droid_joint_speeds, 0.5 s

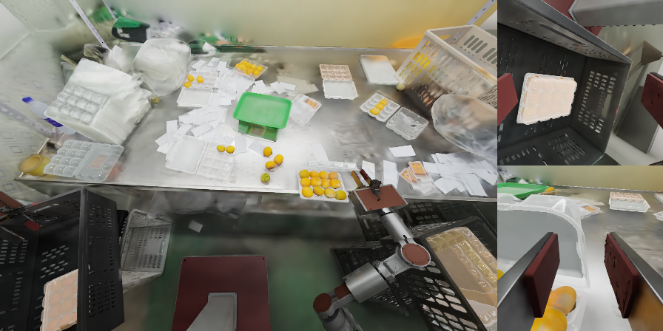R joints 116 -80 -36 -90 54 74 -64, 595 -628 160, 97 13 -19, 13 -99 3, 30. L joints -138 -45 114 -65 -90 134 27, 398 591 167, -52 -50 -70, -51 -48 72, 84. Camera 333 -175 764, 46 -1 -89, -2 -100 0

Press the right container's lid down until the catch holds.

[0.10, 0.08, -0.11, -0.33, -0.35, 0.27, 0.53, 0.64, 0.00, 0.00, 0.00, 0.00, 0.00, 0.00, 0.00, 0.00]
